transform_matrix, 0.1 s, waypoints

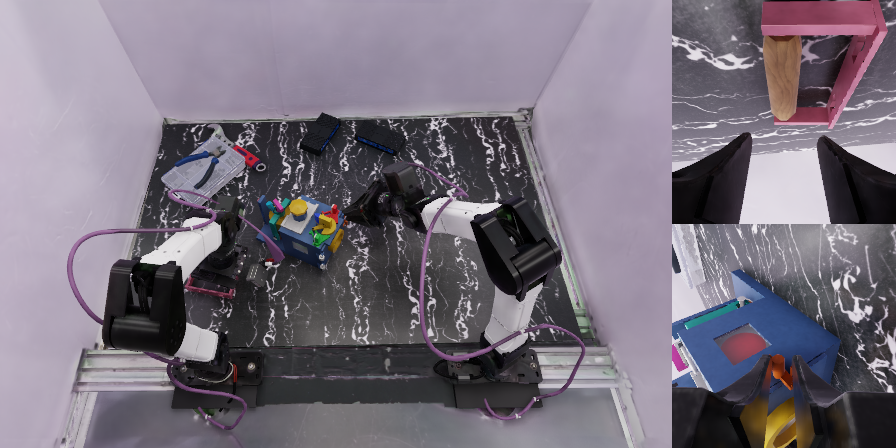R 363 5 77, 46 63 -63, -29 -56 -78, 15. L 225 352 55, 2 26 -97, -98 20 3, 47. Camera -178 29 962, 50 1 -87, -1 -100 -1
right matrix: 0.840 -0.291 0.459 0.363 -0.538 -0.559 0.631 0.005 0.073 -0.777 -0.626 0.077; gripper: 0.015
left matrix: -0.206 -0.978 0.023 0.225 -0.945 0.204 0.257 0.352 -0.256 0.031 -0.966 0.055; gripper: 0.047

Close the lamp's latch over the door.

right matrix: 0.841 -0.291 0.456 0.361 -0.535 -0.576 0.618 0.003 0.082 -0.764 -0.641 0.077; gripper: 0.043
left matrix: -0.195 -0.981 0.022 0.225 -0.947 0.194 0.258 0.351 -0.257 0.029 -0.966 0.054
